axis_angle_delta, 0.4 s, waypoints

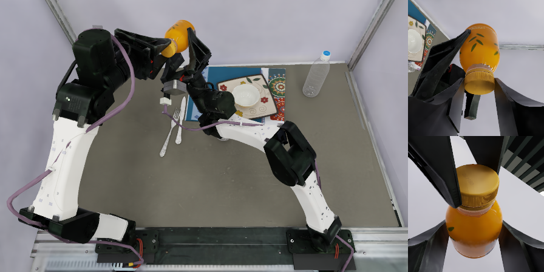R 416 100 462, 41 42 81, -20 -82 53, 62. L 358 137 483, 89 -38 -25, 16 -26 95, 39. Camera -162 10 959, 50 5 -86, 1 -100 -5

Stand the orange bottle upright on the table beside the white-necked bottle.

right position: -0.1 0.2 0.0; rotation: -0.69 -0.17 0.70 0.6; gripper: 2.1
left position: 0.7 -0.3 0.1; rotation: 0.90 -0.37 -0.23 23.8; gripper: 2.8
